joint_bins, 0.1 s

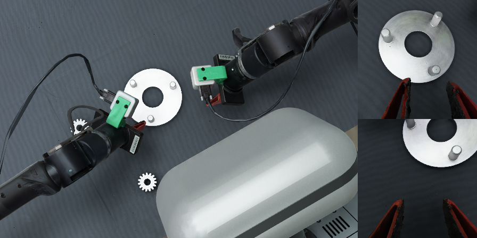R joints 12 132 -46 -35 -55 23, 312 -106 74, 10 53 -84, 92 -37 -13, 39. L joints -12 137 -51 43 52 -34, 344 70 79, 19 -58 -79, -86 -48 14, 38. Camera 169 62 1031, 13 -8 -99, -51 -86 0

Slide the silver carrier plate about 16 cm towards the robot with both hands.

129 129 124 131 132 120 104 127 129 124 126 125 134 104
